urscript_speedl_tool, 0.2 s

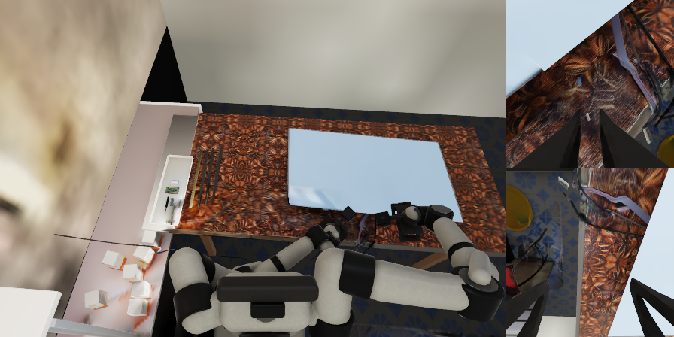R 514 1043 378, 0 100 0, -1 0 100, 89. L 342 1160 429, 54 71 44, 63 0 -77, 19. Camera 1205, 0 86 52, 100 1 0

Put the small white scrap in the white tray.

speedl(in_tool([0.000, 0.000, 0.000, 0.00, 0.00, 0.00]), a=5) # right
rq_move(3) # right
speedl(in_tool([-0.012, -0.004, 0.020, -0.05, 0.04, 0.02]), a=5) # left
rq_move(197) # left
